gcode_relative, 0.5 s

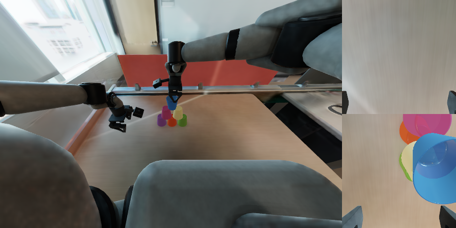R 509 39 301, 5 -1 -100, 100 1 5, 65. L 379 299 222, 0 1 -100, -100 1 0, 84. Base. Camera 64 60 628, 69 0 -72, 0 -100 0

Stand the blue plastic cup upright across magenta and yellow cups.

T1 G91 G1 X-18.9 Y-20.7 Z11.7 A0.1 B0.3 C-0.3 S89.8
T2 G91 G1 X0.0 Y0.0 Z0.0 A0.0 B0.0 C0.0 S84.4
